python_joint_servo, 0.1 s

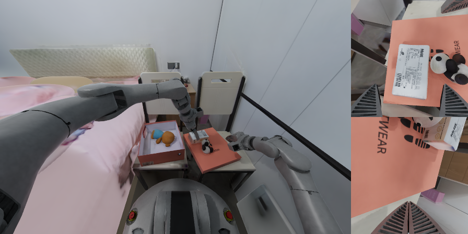R joints -64 -19 22 -117 -72 31 58, 543 -367 84, 73 5 -68, 62 38 69, 0. L joints -33 17 88 -85 -70 66 -6, 559 -109 137, 24 -32 -92, -93 -34 -13, 119. Base. Camera 44 24 653, 81 0 -59, 0 -100 0
right.servo_j([-1.120, -0.326, 0.391, -2.039, -1.263, 0.539, 1.010])
right.gripper.move(0.000)
left.servo_j([-0.569, 0.293, 1.534, -1.477, -1.226, 1.159, -0.100])
left.gripper.move(0.119)
base.move(0.000, 0.000, 0.000)

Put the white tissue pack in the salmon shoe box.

right.servo_j([-1.046, -0.405, 0.323, -1.983, -1.291, 0.497, 1.072])
left.servo_j([-0.576, 0.293, 1.538, -1.476, -1.231, 1.154, -0.097])
